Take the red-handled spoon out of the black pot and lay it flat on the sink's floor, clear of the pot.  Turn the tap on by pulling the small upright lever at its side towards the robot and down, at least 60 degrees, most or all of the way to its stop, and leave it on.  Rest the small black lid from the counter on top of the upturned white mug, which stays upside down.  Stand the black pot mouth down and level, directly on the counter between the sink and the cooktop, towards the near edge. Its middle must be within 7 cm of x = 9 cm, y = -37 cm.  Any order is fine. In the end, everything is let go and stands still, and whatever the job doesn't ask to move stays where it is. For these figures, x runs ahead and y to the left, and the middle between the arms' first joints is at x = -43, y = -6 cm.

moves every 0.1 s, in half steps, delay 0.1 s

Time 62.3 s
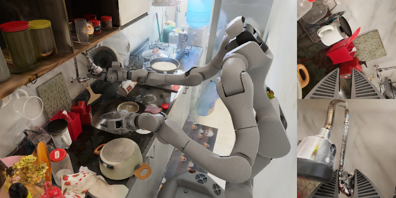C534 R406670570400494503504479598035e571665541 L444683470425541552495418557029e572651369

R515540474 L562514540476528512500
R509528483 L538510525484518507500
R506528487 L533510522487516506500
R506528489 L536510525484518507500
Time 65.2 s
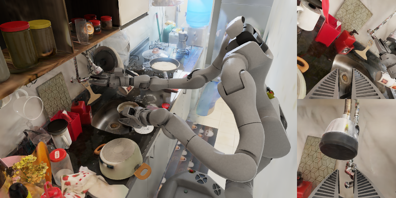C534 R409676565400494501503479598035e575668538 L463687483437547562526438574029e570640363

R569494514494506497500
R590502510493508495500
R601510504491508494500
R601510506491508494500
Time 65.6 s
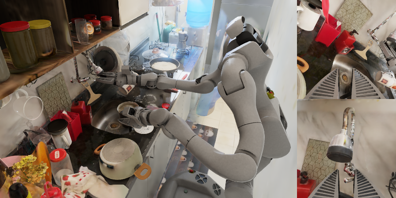C534 R423673565400496505505481598035e589675535 L463687483437547562526438574029e570640363

R601510504487506494500
R598510499481504495500
R597512493473504493500 L503502507498504502500
R595512489467502492500 L506504513495506503500
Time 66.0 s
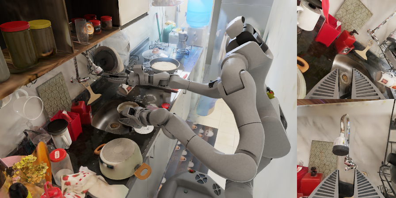C534 R442673564400500507507491599035e607679528 L463687483437547562527438574029e570640363

R594512484459500491500 L513508527491512506500
R594512484455500490500 L520510538486518510500
R591512478449498491500 L523512551481524513500
R592514476445498490500 L526512558479528517500
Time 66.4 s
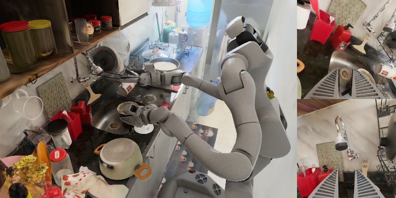C534 R460674560400507505507520598035e621679518 L467689489441549565537446575029e564639364

R592514476443498490504 L526510559478528518500
R590514473443498490500 L526508561478528518500
R590514471443496490505e531482463 L522506559478528518500
R590512471443496490500e527484472 L518504556478528518500
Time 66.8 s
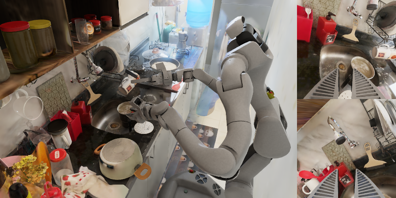C534 R480676554401514497506561579038e627675506 L475694503450554568560465572029e550636367

R590516473443496488500 L516504558478528518500
R588514471443496488500 L512502557478526520500
R587512469443496490500e491486470 L504504558480524521500
R585510466445496490500e491490480 L501506561483524517500
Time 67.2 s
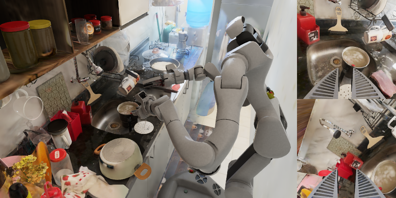C534 R496677549402517488509585552039e628672501 L481699512457559568575481564029e538637373

R588520471445496488505 L493518560485520516500
R586516465445496490505 L487528561487518514500e460544562
R580516472449496491500e594492519 L488532557492514511500
R582522476451496489500e637486531 L489536551493512507500
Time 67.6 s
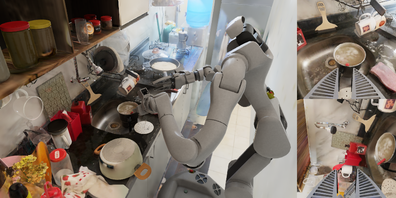C534 R513676542403513478510599512043e632670500 L481707525461563567585497552029e529645385

R561536489468498486500 L490526535495508505500
R538524491481498491500 L488512524
R517508495492498497500e544490518 L496506511
R506506499e530494515 L499500506
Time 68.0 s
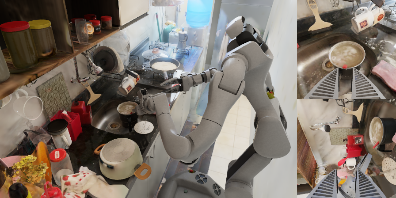C534 R521679540404514474515599496043e647668503 L480712529462565567587500549029e526648391

R504506501 L497496504
L497496504
L497496504
L497496504
L499498504
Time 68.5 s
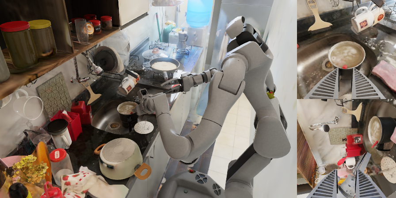C534 R522680540405514474516599496043e650668504 L480712529462564567587500549029e526648391

hold
hold
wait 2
L489516514
L479528527
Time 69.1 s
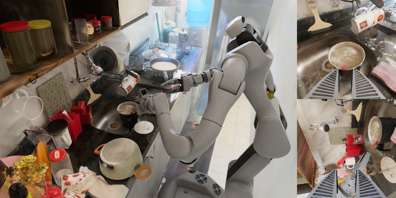C534 R522680540405515474516599496043e650668504 L480712530462564567587500549029e525648392

L482518523
L484512520
L484518520
L487516518
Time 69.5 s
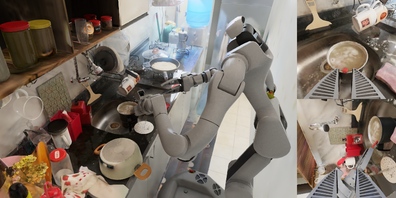C534 R522680540405515474516599496043e650668504 L476718535463564567587500549029e524651396

L489512514
L492512513
L494510511
L497506508
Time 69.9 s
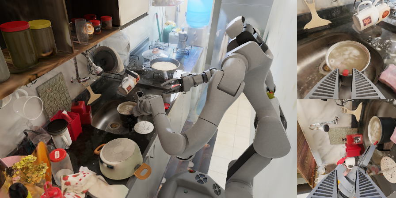C534 R522680540405515474516599496043e650668504 L475720537462564567587500549029e523652399

L497504506
L495506505
L495508505
L497508506
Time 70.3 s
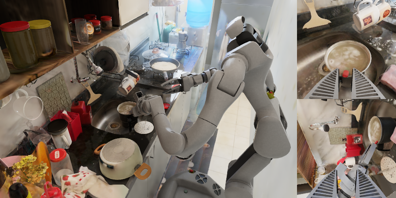C534 R522680540405515474516599496043e650668504 L474721538462564567587500549029e523653400

L497506506
L497502504
hold
L500500500498500500495
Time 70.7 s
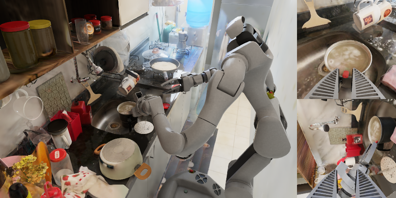C534 R522680540405515474516599496043e650668504 L473722539462564567587500549029e522653401

L500500500498500500495
L502504498498500500492
L502504498500500500492
L502504498500500500492
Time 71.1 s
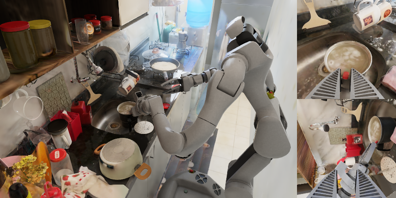C534 R522680540405515474516599496043e650668504 L473722539462564567587500549020e522653402

L500502498500500500492
L498500500500500500493
L498500500500500500494
L500500500500500500495
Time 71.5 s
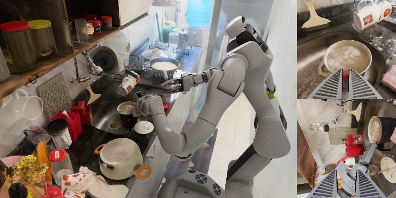C534 R522680540405515474516599496043e650668504 L473723539462564567587500549013e522653401

L500500500500500500495
L500500500500500500506
hold
hold
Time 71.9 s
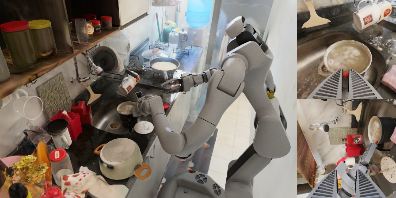C534 R522680540405515474516599496043e650668504 L473723539462564567587500549013e522653401

hold
L501460496502500502500
L503420492506500503500
L510400490507502505500
L515402484509502506500
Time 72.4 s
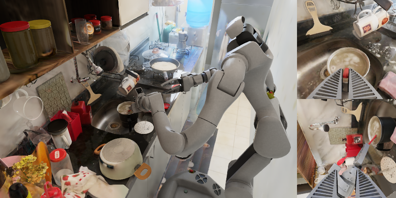C534 R522680540405515474516599496043e650668504 L473711538461562569587500549013e522651398

L514400480513502508500
L514402476513500508500e528488454
L481442491511502506500e517494475
L457492502508506503500
